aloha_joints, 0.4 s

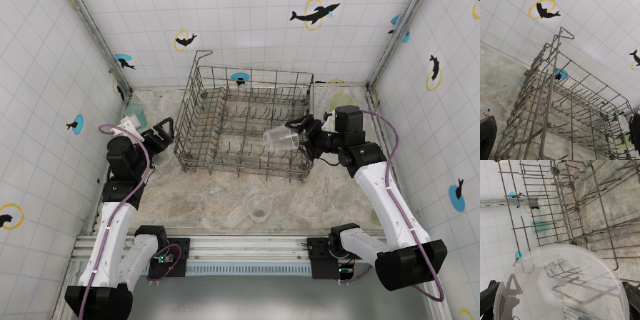R joints 13 62 59 -34 -34 67, 286 -145 277, 54 68 -49, -27 -40 -87, 83. L joints -2 43 41 -10 11 -36, 305 265 303, 96 -22 -20, -5 -79 61, 96. Camera -177 -10 954, 49 4 -87, 1 -100 -4
[-0.042, 0.744, 0.711, -0.173, 0.188, -0.621, 1.00, 0.229, 1.074, 1.033, -0.586, -0.590, 1.165, 0.87]

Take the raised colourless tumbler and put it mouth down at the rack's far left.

[-0.459, 0.981, 0.861, 0.060, 0.183, -1.238, 1.00, 0.257, 1.244, 0.920, 0.309, -0.646, 1.688, 0.44]
